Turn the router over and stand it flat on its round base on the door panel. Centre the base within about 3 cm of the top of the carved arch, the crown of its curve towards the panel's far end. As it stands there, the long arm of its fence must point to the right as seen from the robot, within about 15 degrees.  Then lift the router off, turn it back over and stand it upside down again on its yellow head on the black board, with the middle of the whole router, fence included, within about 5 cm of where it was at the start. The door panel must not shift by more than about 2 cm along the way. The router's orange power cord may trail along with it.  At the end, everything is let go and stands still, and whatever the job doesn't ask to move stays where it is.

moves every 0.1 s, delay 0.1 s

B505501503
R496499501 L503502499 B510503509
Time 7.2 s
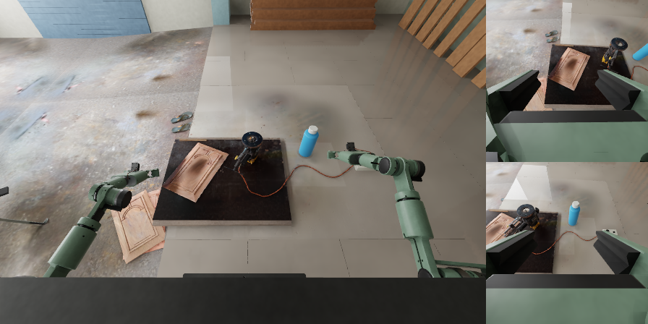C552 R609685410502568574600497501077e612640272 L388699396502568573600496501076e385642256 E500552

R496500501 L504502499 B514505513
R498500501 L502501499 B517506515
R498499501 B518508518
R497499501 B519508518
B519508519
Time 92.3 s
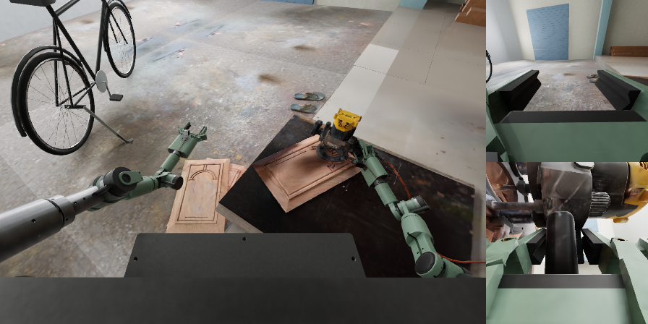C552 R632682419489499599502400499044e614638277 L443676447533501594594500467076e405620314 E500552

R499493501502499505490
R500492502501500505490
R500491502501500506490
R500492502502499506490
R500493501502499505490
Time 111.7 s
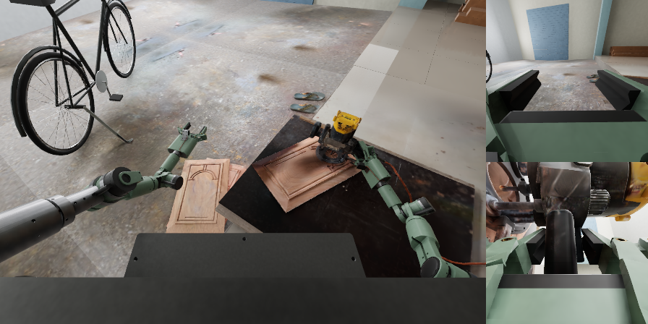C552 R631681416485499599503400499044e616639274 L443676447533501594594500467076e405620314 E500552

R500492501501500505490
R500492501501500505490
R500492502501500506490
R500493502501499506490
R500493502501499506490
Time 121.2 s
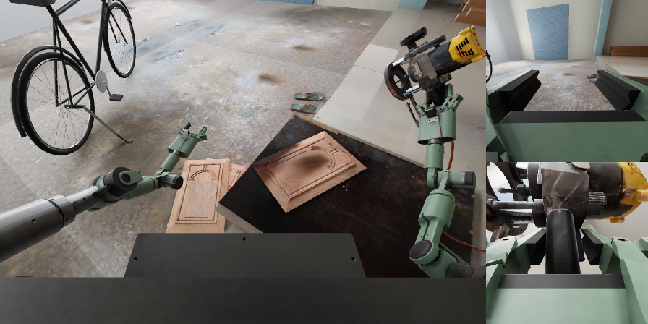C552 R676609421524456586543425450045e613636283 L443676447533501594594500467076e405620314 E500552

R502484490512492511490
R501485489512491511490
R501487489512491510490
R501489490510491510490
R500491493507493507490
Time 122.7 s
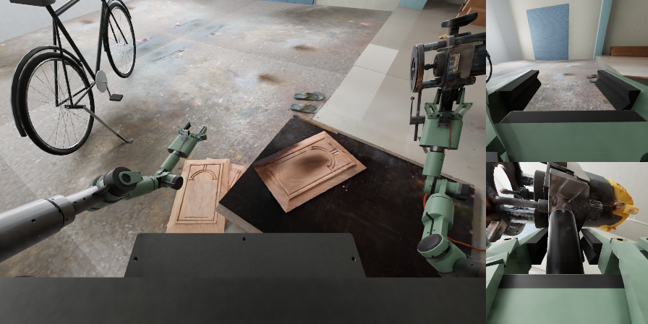C552 R677604412520438576578464449044e618634286 L443676447533501594594500467076e405620314 E500552

R500495493504495504490
R500495493505495503490
R500495494504496503490
R500495494504496504490
R500495494504496504490
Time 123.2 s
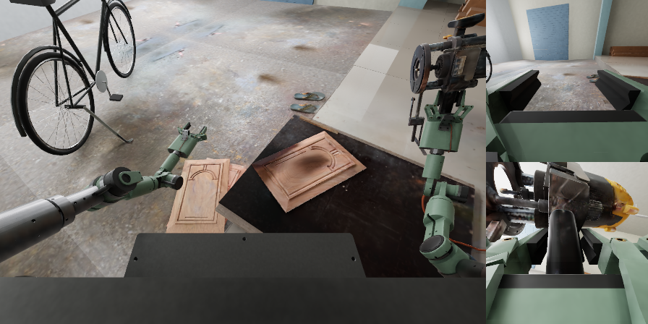C552 R677605410519436574584471454043e620634285 L443676447533501594594500467076e405620314 E500552

R500495494504496503490
R500495494504496503490
R500495496503498502490
R500494497
R500494498
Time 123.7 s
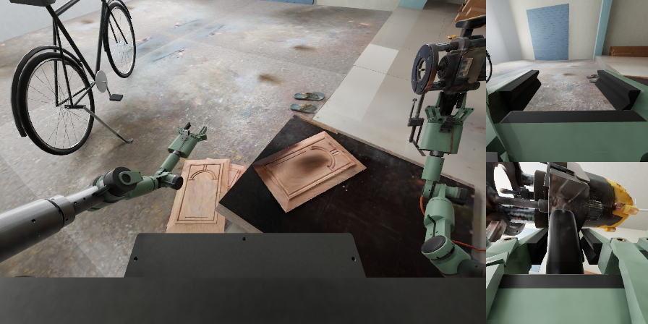C552 R677605408519435573587477457043e620634285 L443676447533501594594500467076e405620314 E500552

R500494498
R500494498
R500494498
R500493497
R499493497
R500494498
R500494498
R500494498
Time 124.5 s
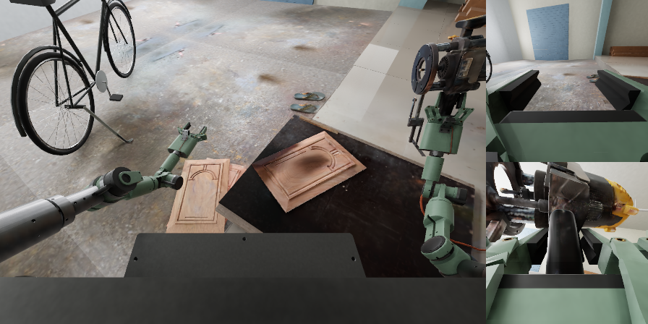C552 R677605408519435573587477457043e620634285 L443676447533501594594500467076e405620314 E500552

R500494498
R500494498
R500493498
R499493498
R499494497502498500490
R499495497502496501490
R499496497503495502490
R500496497503495503490
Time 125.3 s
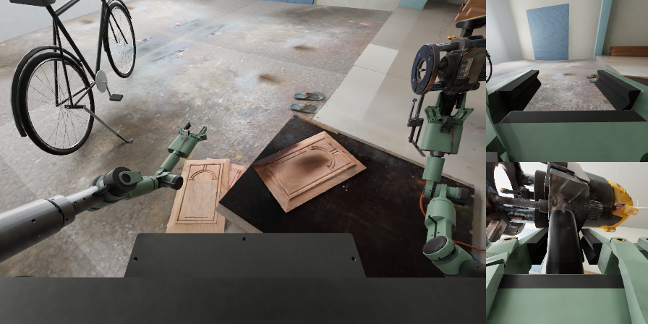C552 R677605408518435574589478460043e621634285 L443676447533501594594500467076e405620314 E500552

R500496496503495503490
R499495496503494503490
R499496496504493504490
R500497495504493504490
R501497495503493505490
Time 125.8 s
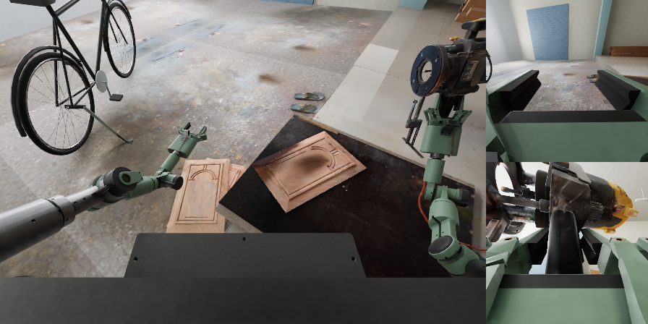C552 R676607407515434573594486469042e624634285 L443676447533501594594500467076e405620314 E500552

R501496495503493505460
R500497494503494504461
R499497494503493505461
R500497494503493505490
R501498494503493505490
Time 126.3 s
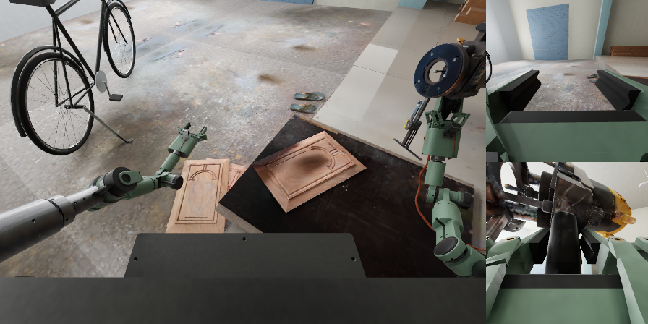C552 R676608406513433573598499482041e627633284 L443676447533501594594500467076e405620314 E500552

R501499493502492506490
R501499493502492507490
R501500493502492507490
R501500493502491507490
R500501492502490508490
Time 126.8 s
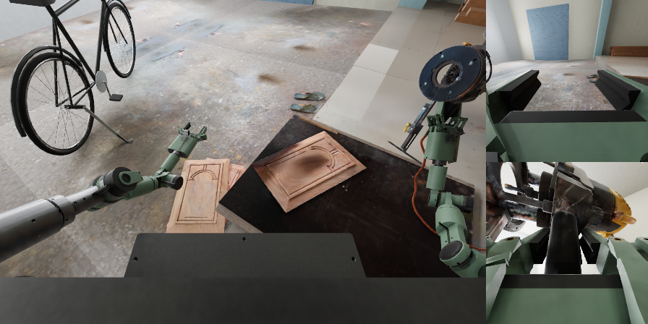C552 R677611403511434574599514498041e629634281 L443676447533501594594500467076e405620314 E500552

R500502492501490508490
R500503492501491508490
R500505492500491508490
R500505492500490508490
R500506492500490507490
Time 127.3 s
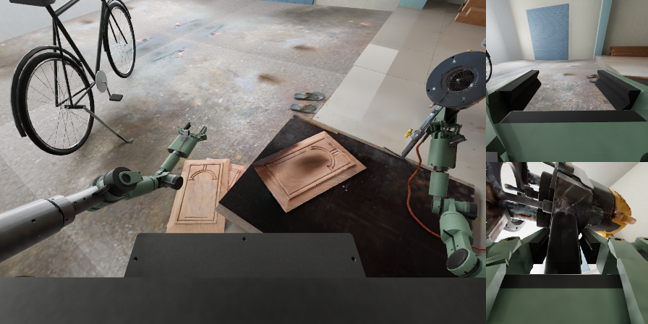C552 R676616400509437577593533517041e631634277 L443676447533501594594500467076e405620314 E500552

R500505492499491507490
R499506491499492507490
R500502493500496504490
R500502494500496503490
R499504493500493504490
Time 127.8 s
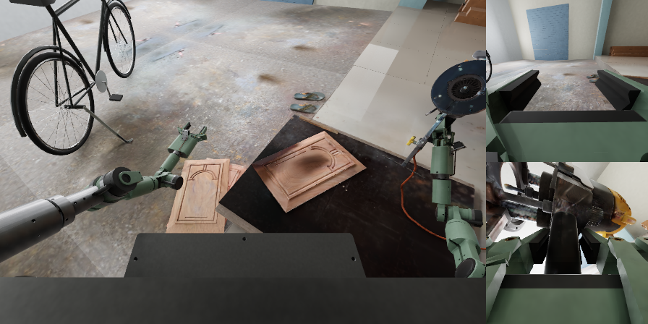C552 R676622397506441581583548529041e634635272 L443676447533501594594500467076e405620314 E500552

R499501493500495503490
R500503493499496503490
R500505491499495504490
R499504492500495504490
R499504492499496503490
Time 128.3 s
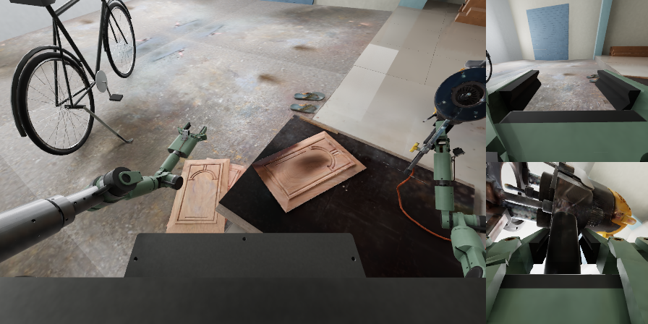C552 R676628394502445584573558536041e636635268 L443676447533501594594500467076e405620314 E500552

R499504492499495503490
R500505491499495503490
R500506492499496503490
R499505492499496502490
R499505491498496503490
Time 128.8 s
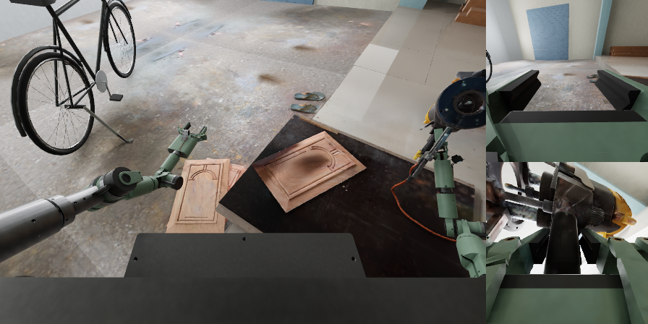C552 R675634391499450586562568540041e638635264 L443676447533501594594500467076e405620314 E500552

R500501493
R500501494500498500490
R500503493499497502490
R499505492499497502490
R499502493500498500490
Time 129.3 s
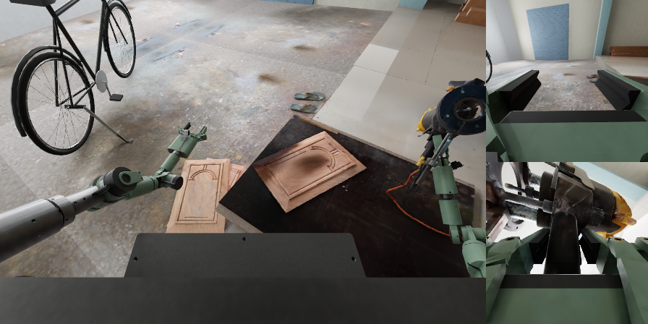C552 R674639387496454589553575540041e640635259 L443676447533501594594500467076e405620314 E500552

R500501494499498501490
R500503493499498501490
R499505491499498501490
R499502494499499501490
R499502494499498500490
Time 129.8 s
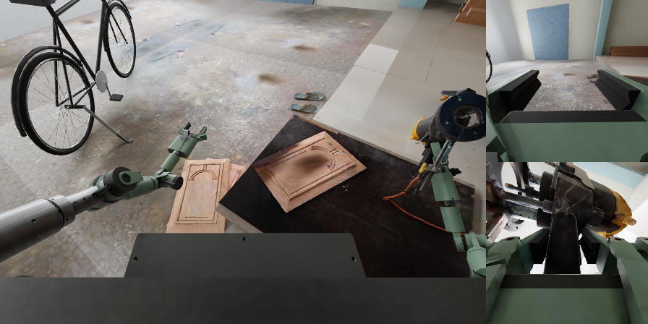C552 R674645384494459591545581539041e641635256 L443676447533501594594500467076e405620314 E500552

R500504492499498501490
R500504491498498501490
R499502494499499500490
R499502494499499500490
R499502493499498501490
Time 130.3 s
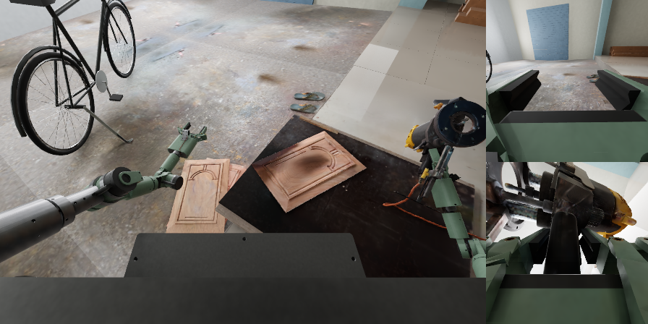C552 R673650380492465593537586536041e642634252 L443676447533501594594500467076e405620314 E500552

R500503493499498501490
R500501495500499499490
R499500495500500499490
R499499495500500499490
R499499495500499499490
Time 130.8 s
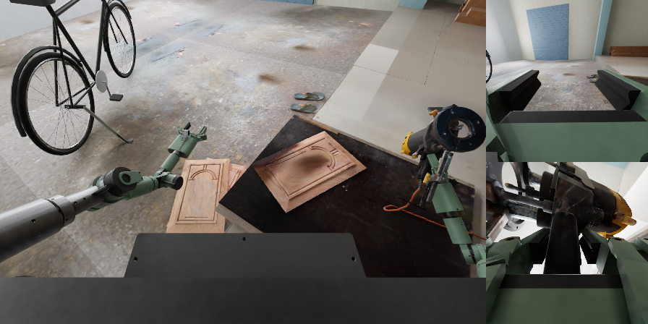C552 R672655377490469595531589532041e643634249 L443676447533501594594500467076e405620314 E500552

R500499496500499499490
R500498497500500499490
R500496497
R500496497501500498490
R500496498
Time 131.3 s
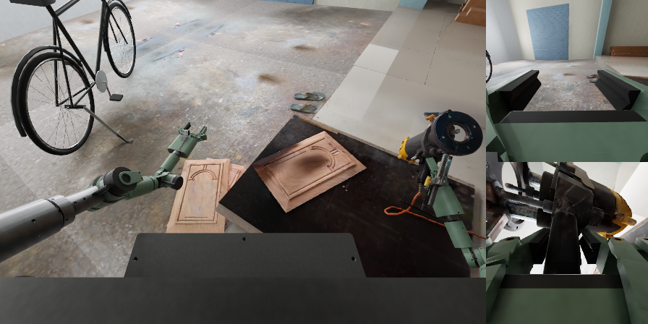C552 R672658375489472596527592529041e644634246 L443676447533501594594500467076e405620314 E500552

R500496498501500499490
R500496498
R500496497
R500496498501500498490
R500495498
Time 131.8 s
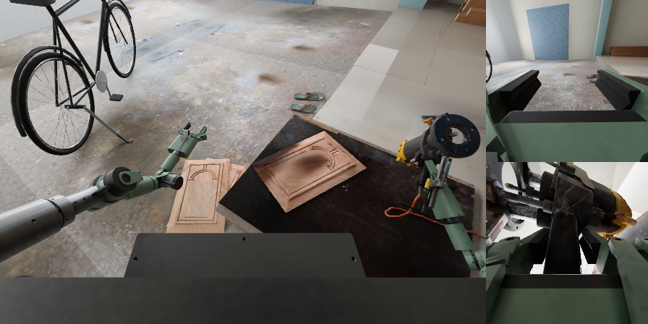C552 R672660374489474596525593528041e644633245 L443676447533501594594500467076e405620314 E500552

R500495498501500498490
R500495498
R500496498501500499490
R500496498
R500495498
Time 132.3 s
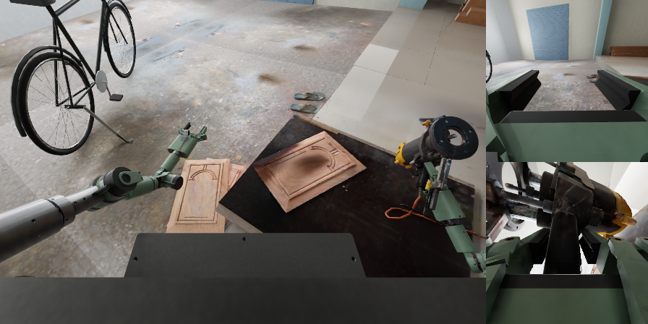C552 R672662373488476596522594526041e645633244 L443676447533501594594500467076e405620314 E500552

R501493499502501497490
R500492500502501497490
R500492500502501497490
R501492500502501497490
R501492500503501497490
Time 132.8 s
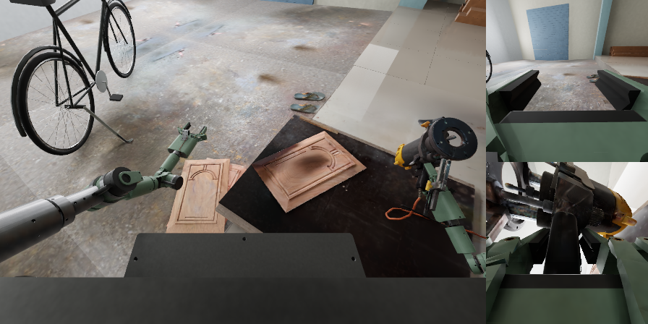C552 R671662372488477597522594525041e644633243 L443676447533501594594500467076e405620314 E500552

R501492500503501498490
R501492500502501497490
R501492501502500497490
R501492501503500497490
R500492500503501497490
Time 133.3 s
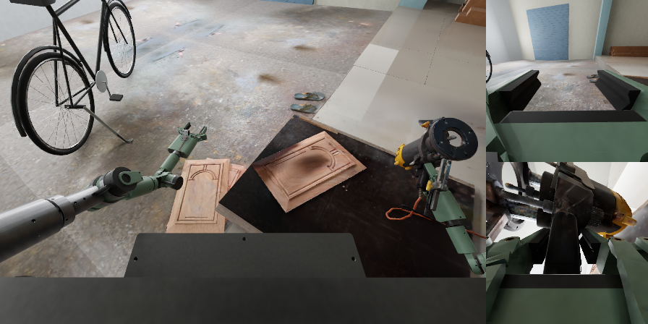C552 R672662372488477597521594525041e645633243 L443676447533501594594500467076e405620314 E500552

R500492500503501497490
R500492500503501497490
R501492501502501497490
R501491501502501497490
R501492500503501497490
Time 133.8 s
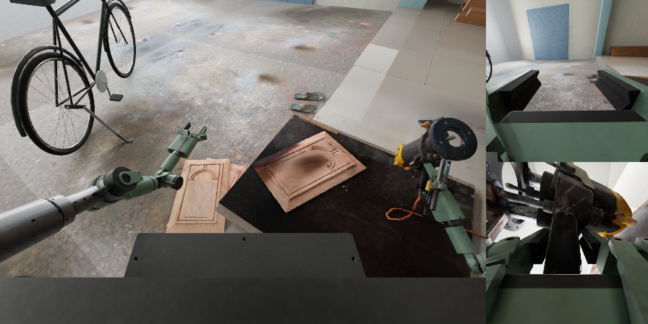C552 R671662372488477597522594525041e644633243 L443676447533501594594500467076e405620314 E500552

R501492500503501497490
R500492500502501497490
R501491500502501497490
R501492500503501497490
R500492501503501497490
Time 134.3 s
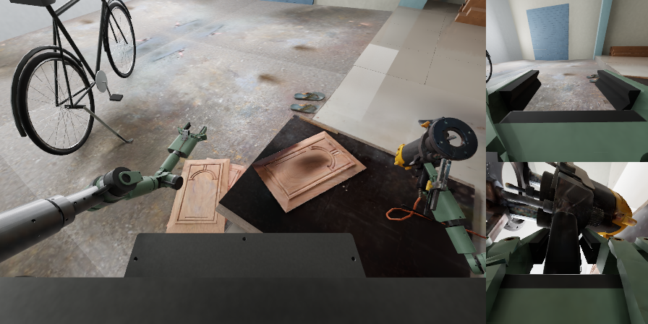C552 R672662372488477597522594525041e644633242 L443676447533501594594500467076e405620314 E500552

R500492501503500497490
R501492500503500497490
R501491500502501497490
R501492500502501497490
R501492500503501497490
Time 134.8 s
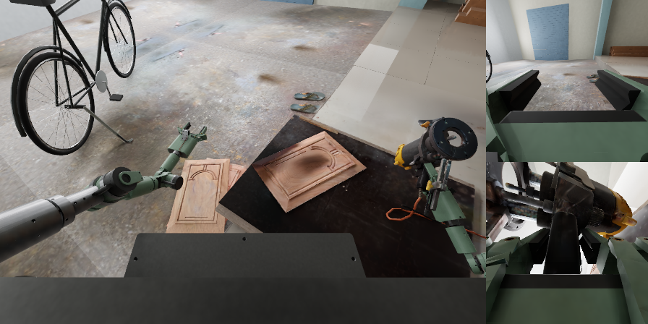C552 R672662372488477597521594525041e645633243 L443676447533501594594500467076e405620314 E500552

R500492500503501497490
R500491501503501496490
R500492501502501496490
R501492500502501497490
R501492500503501497490
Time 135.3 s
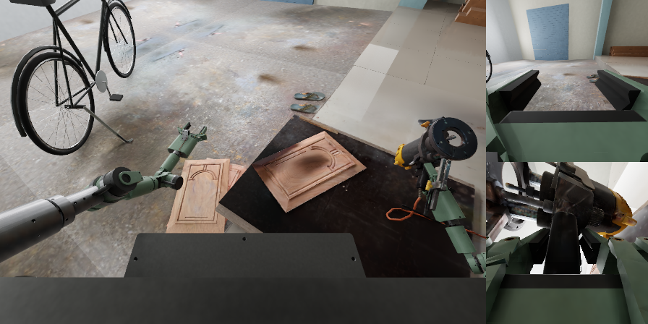C552 R672662372488477597522594525041e645633243 L443676447533501594594500467076e405620314 E500552

R500492500503501497490
R500492500503501497490
R501492501503501497490
R501491501502501497490
R501491500502501497490
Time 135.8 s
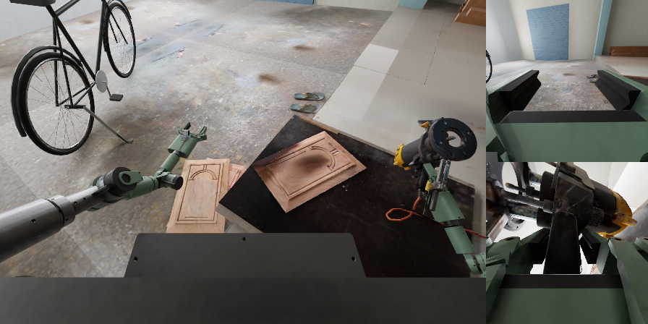C552 R671663372488477597522594525041e644633243 L443676447533501594594500467076e405620314 E500552

R501492500503500497490
R500492500503500497490
R501492500502501497490
R501492501502501497490
R500492501503501497490
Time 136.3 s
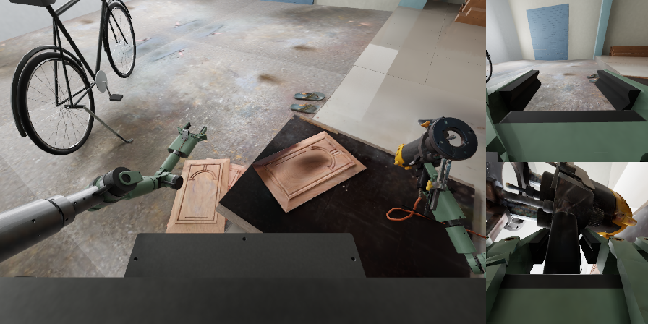C552 R672662372488477597522594525041e645633243 L443676447533501594594500467076e405620314 E500552

R500492500503501497490
R501491500503501497490
R501492500503501497490
R501492500502501497490
R501491501502501497490
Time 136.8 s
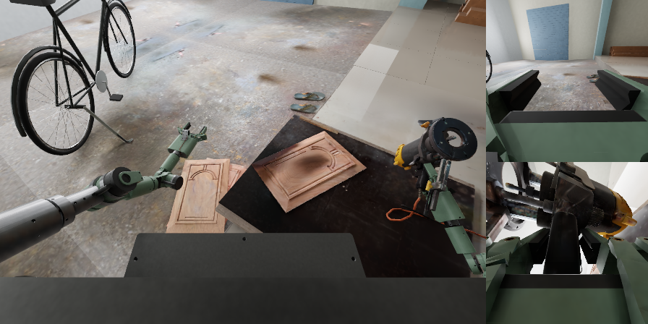C552 R672663372488477597521594525041e644633243 L443676447533501594594500467076e405620314 E500552

R501492500503501497490
R500492500503501497490
R500492500502501497490
R501492500502501497490
R501492500503501497490
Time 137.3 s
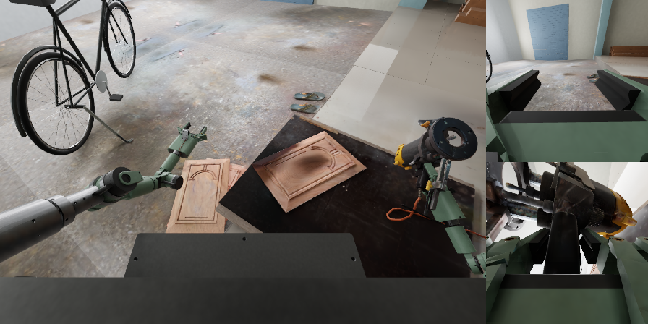C552 R671662372488477597522594525041e644633243 L443676447533501594594500467076e405620314 E500552

R500492501503500497490
R501492501503501497490
R501491500503501496490
R500491500502501496490
R501491501502501497490
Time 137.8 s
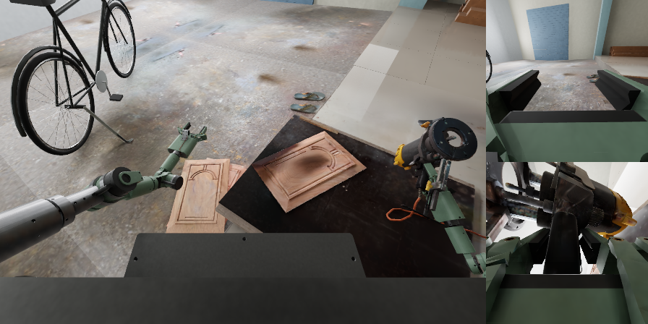C552 R672662372488477597522594525041e644633243 L443676447533501594594500467076e405620314 E500552

R501492500503501497490
R500493500503501497490
R500492500503501497490
R501491500502501497490
R501492500502500497490
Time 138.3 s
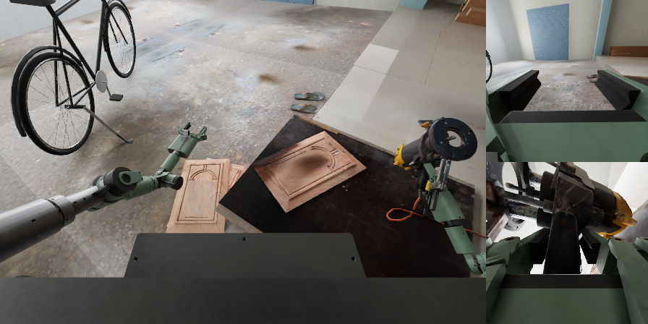C552 R671662372488477597522594525041e644633243 L443676447533501594594500467076e405620314 E500552

R501492501503500497490
R500492501503501497490
R500491500503501497490
R501492500502501497490
R501494500501502497490
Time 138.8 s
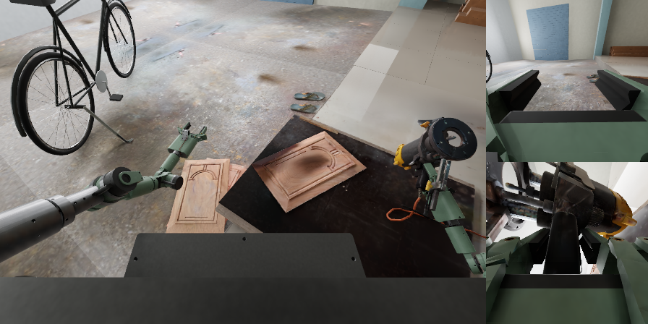C552 R671662372488477597521594525041e644633243 L443676447533501594594500467076e405620314 E500552

R500495499500502497490
R499498497499502497490
R499500497498503497490
R499502497497504497490
R499503496497504497490
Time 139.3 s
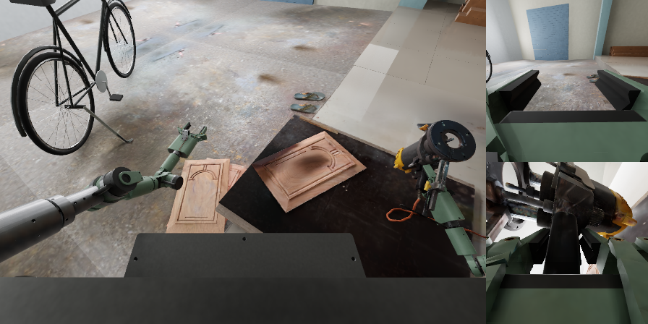C552 R671665371492483598523596519041e643633237 L443676447533501594594500467076e405620314 E500552

R498503496496503497490
R498503496496503497490
R498504495496504497490
R498504496495504497490
R499499498498502497490
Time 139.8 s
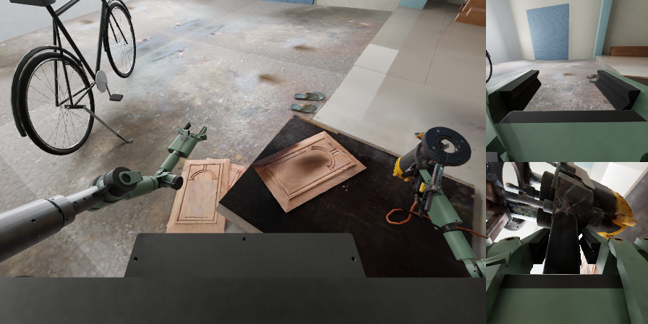C552 R671670368498494600524597507041e639633229 L443676447533501594594500467076e405620314 E500552

R499499498499502497490
R498500498498502497490
R498500499498502497490
R499500499498502497490
R499499499498501496490
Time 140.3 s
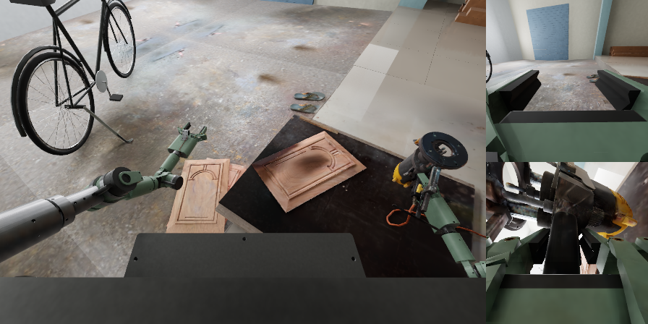C552 R671674367502501600523597499041e637632224 L443676447533501594594500467076e405620314 E500552

R498499499498501496490
R498498499499501497490
R499497499499501497490
R499498500499501497490
R499498500499501497490
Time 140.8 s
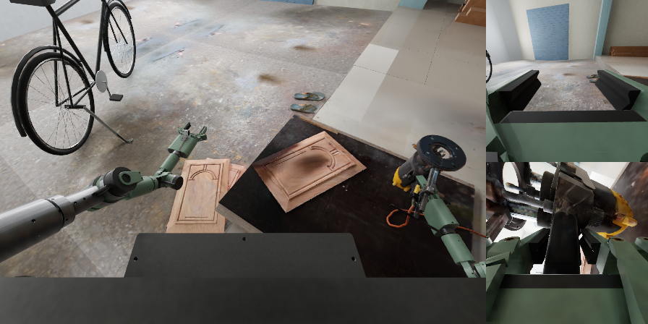C552 R671676365505506600524597493041e637631221 L443676447533501594594500467076e405620314 E500552

R498498500499501497490
R498497500499501497490
R499496501
R499496501500500497490
R498497501499500497490
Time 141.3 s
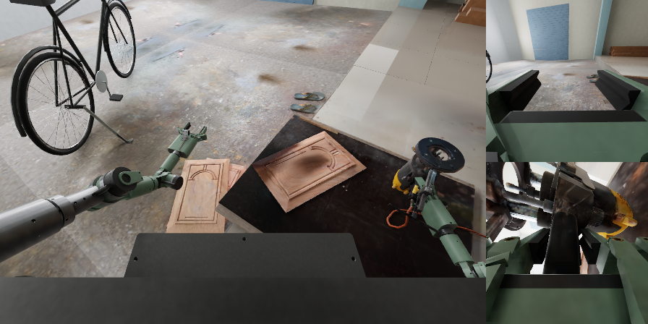C552 R670678364508509599524597489041e636631218 L443676447533501594594500467076e405620314 E500552

R499498500499500497490
R499498500499500497490
R499496501500500497490
R498496501500500497490
R498497501499500496490
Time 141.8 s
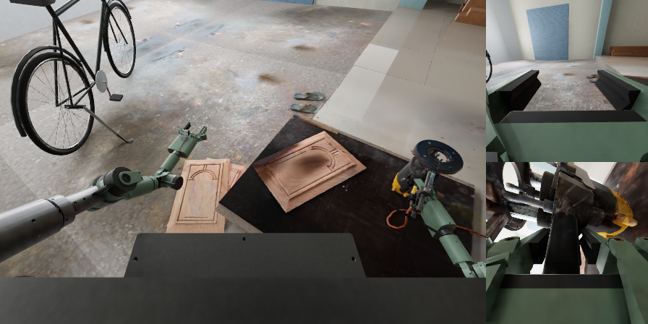C552 R670680363509513599523596485041e637630217 L443676447533501594594500467076e405620314 E500552

R499497501499500497490
R499496502
R499494502501500497490
R499493502501499496490
R499494502501499496490
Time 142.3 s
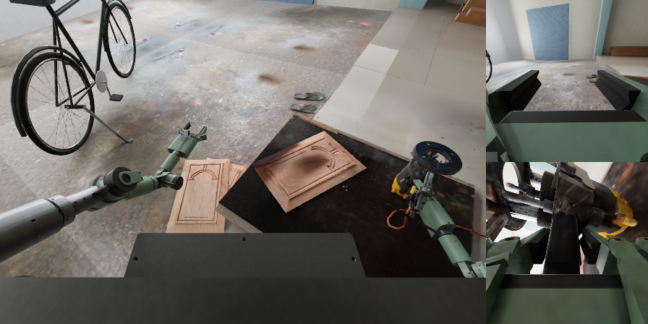C552 R670681363510515598523596483041e637630216 L443676447533501594594500467076e405620314 E500552

R499494503501499497490
R499494503501499497490
R499494502501499497490
R499494502501499497490
R499493503501499497490
R499494502501499496490
R499494502501499496490
R499493503502499497490
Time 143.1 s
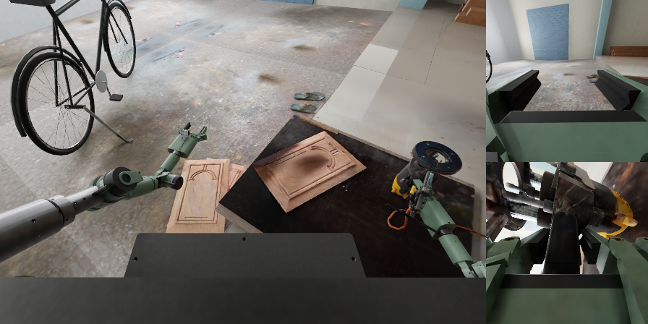C552 R670681363510515598523596483041e637630216 L443676447533501594594500467076e405620314 E500552

R500494502502500497490
R499494502501500497490
R499494502501499497490
R499494503501499497490
R499493503501499497490
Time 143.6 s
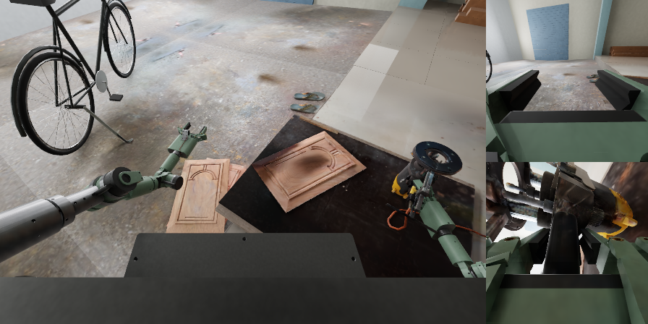C552 R670681363511515598523596483041e636630216 L443676447533501594594500467076e405620314 E500552

R499493502501499497490
R499494502501499496490
R499494503501499496490
R499494503501499497490
R499494502501499497490
R499494502501499497490
R500494502501499497490
R500497502501499497490
R499501502502499497490
